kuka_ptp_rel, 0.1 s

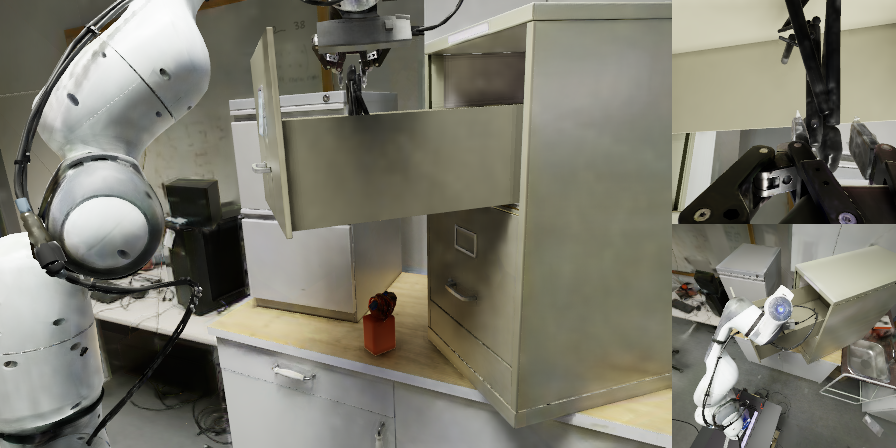R joints -19 3 -11 -52 42 84 -47, 553 -108 689, 63 42 -65, -55 84 0, 33. Camera -177 -528 627, 81 53 -25, 53 -84 -6

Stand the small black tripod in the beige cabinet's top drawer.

PTP_REL {A1 -0.02, A2 -0.84, A3 0.31, A4 -1.83, A5 -0.31, A6 0.87, A7 -0.46}
GRIP(0.0)
